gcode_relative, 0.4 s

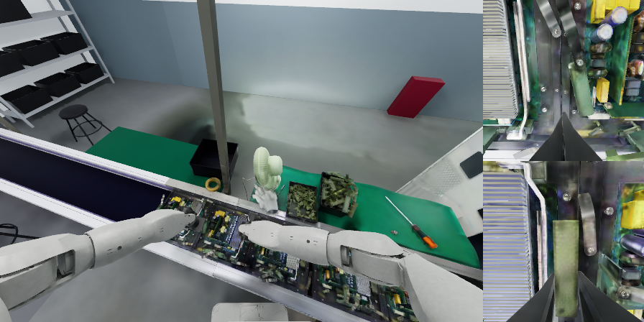R 454 14 30, 23 -8 -97, -30 -95 0, 22. L 485 282 74, 16 -5 -99, -30 -95 0, 0. Base. Camera 159 58 968, 66 0 -75, 0 -100 0

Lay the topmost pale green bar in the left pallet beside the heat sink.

T1 G91 G1 X2.9 Y-0.2 Z-12.1 A-0.2 B-0.3 C0.0 S15.8
